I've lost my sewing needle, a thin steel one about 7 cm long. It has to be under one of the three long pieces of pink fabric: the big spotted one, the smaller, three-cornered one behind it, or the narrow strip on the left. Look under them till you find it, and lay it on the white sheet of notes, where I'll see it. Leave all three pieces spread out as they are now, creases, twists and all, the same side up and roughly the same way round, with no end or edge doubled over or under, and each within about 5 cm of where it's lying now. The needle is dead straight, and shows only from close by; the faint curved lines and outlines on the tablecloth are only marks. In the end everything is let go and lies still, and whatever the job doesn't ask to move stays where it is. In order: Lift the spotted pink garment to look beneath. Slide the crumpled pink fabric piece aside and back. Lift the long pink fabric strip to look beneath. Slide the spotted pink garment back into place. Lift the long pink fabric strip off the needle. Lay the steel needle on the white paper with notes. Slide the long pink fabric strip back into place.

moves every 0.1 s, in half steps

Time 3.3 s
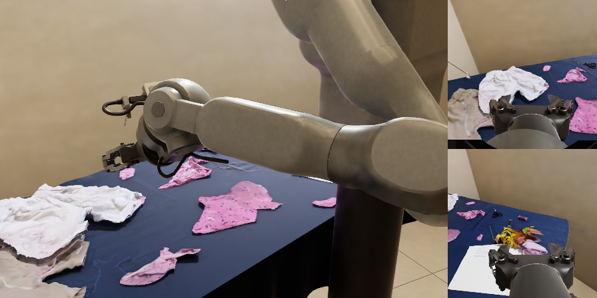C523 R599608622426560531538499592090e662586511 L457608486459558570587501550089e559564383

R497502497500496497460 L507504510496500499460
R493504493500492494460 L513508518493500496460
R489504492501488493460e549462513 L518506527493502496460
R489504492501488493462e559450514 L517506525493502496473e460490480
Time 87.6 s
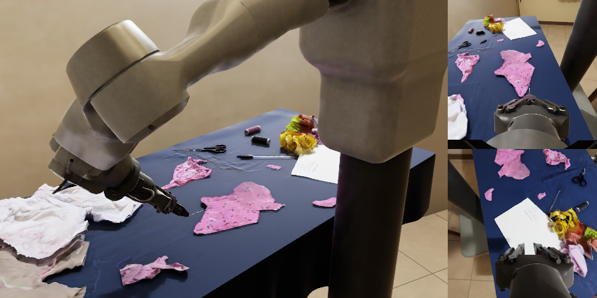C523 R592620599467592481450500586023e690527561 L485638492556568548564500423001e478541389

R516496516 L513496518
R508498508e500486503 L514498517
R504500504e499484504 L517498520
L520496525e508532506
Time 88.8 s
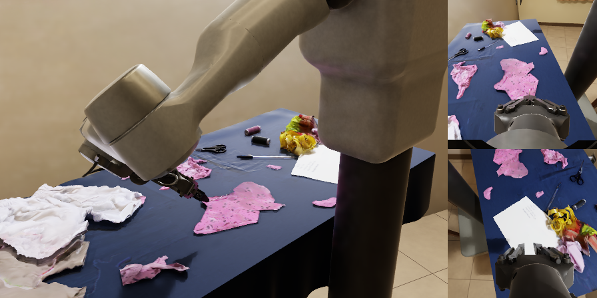C523 R594620601467592481450500587023e690525562 L495636504557567547563500422001e481553392

R503502497 L518498524
L518498524
L520498525
L520498523
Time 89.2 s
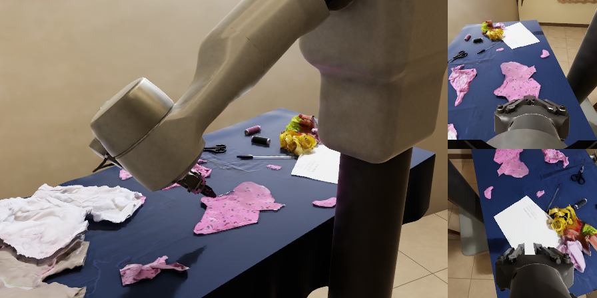C523 R594620600467593481450500587023e690524562 L499636509557567547563500422000e482557394

L514496517
L514498517500502500500
L517500520
L520498523
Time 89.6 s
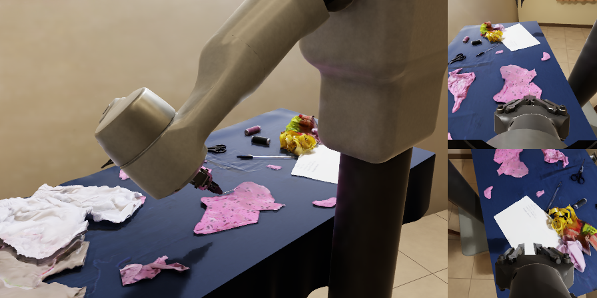C523 R594620600467593481450500587023e690524562 L502636512558567546563500422000e483561396

L518498524
L520498525
L521498524500502500500
Re499488504 L520498523
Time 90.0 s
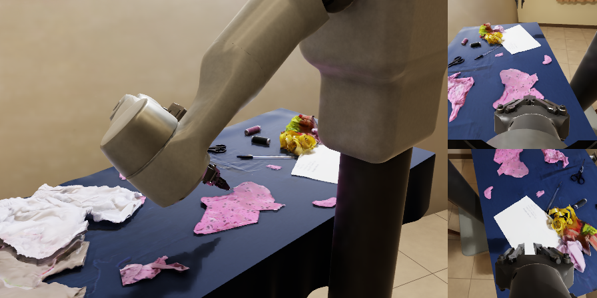C523 R594620601467592481450500587023e690524562 L506636517558567546562500422000e483565399

Re499488504 L513498516
L514498517
L517500520
L521500524
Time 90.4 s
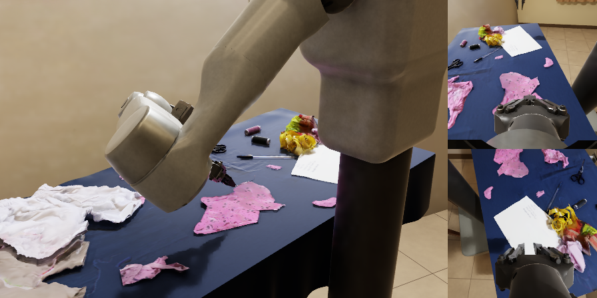C523 R594620600467592481450500587023e690522562 L509636521558567546562500422000e484569402

L520500523500502500500
L520498523
L520500523
L520500523
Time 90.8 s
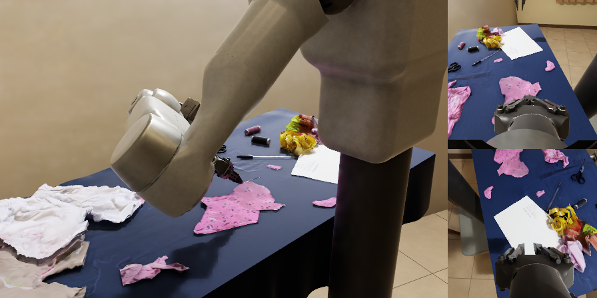C523 R594620600467593481450500587023e690522562 L513636525558567545562500421000e485573405

L514498517
L514498517e510520516
L517502520501502501500e510524518
L520500523
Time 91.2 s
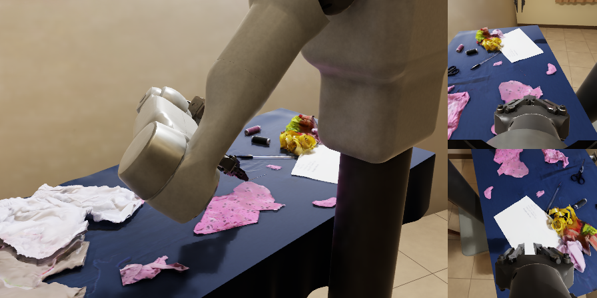C523 R594620600467593481450500587023e690522562 L517636529559567545561500421000e486576408

L518502521
L520502523
L520502523
L518500524
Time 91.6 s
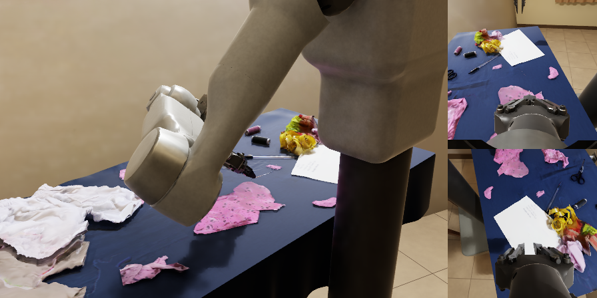C523 R594620600467593481450500587023e690522562 L521637533559567545561500421000e487580412

L511500517
Re499490504 L513502516500502500500
Re499490504 L516504518
L520504523
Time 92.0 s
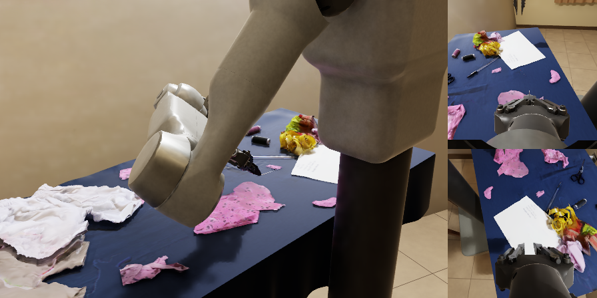C523 R594620600467592481450500587023e690521563 L525637536559567545560500420000e488582416

L518504521
L518504521
L518504521
L518504521
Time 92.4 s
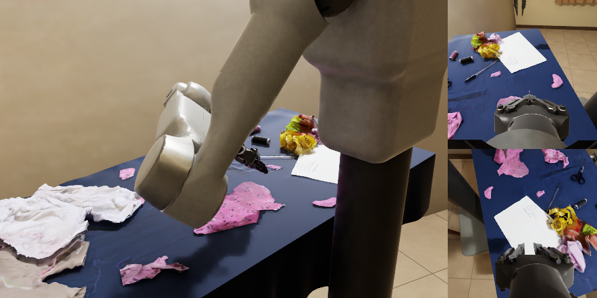C523 R594620600467593481450500587023e690521563 L529637540559567544560500420000e489585420

L511502517
L511504517499502501500
L514504520
L520504520
